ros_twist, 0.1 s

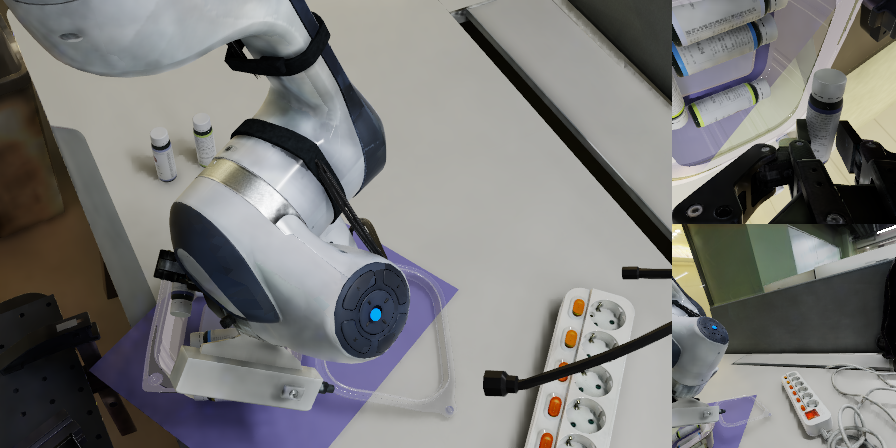R 297 194 106, -20 73 -65, -80 26 54, 22. Camera 185 -363 864, 28 56 -78, 90 -45 0

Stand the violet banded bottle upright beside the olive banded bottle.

twist: {linear: {x: -0.004, y: 0.000, z: 0.003}, angular: {x: 0.00, y: 0.00, z: 0.00}}
gripper: {position: 0.000}
